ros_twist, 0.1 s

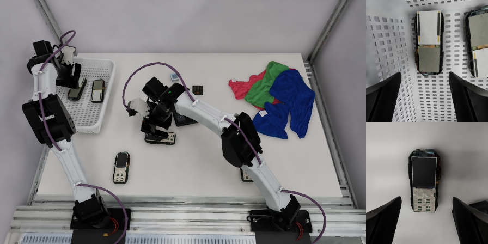R 321 120 68, 1 44 -90, 100 -7 -2, 74. L 523 510 87, 54 4 -84, -14 -98 -14, 69. Camera -171 11 964, 50 2 -86, 1 -100 -1

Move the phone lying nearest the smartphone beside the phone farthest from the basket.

right_twist: {linear: {x: -0.017, y: 0.003, z: -0.038}, angular: {x: 0.00, y: 0.00, z: 0.00}}
right_gripper: {position: 0.074}
left_twist: {linear: {x: -0.001, y: -0.008, z: -0.048}, angular: {x: -0.03, y: 0.01, z: 0.00}}
left_gripper: {position: 0.068}
